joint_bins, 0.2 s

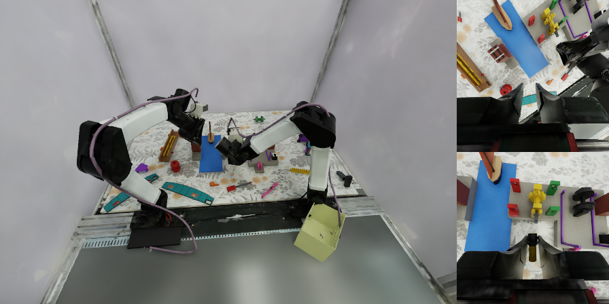R joints 62 104 55 -7 48 42, 272 -14 55, 84 -1 -55, 5 -100 8, 23. L joints -24 73 63 -45 12 6, 263 153 173, 42 -42 -81, -59 -80 11, 30. Camera -381 67 707, 73 -6 -69, -8 -100 0

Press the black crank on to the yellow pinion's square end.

128 128 129 127 127 128 0 141 139 137 117 142 117 91
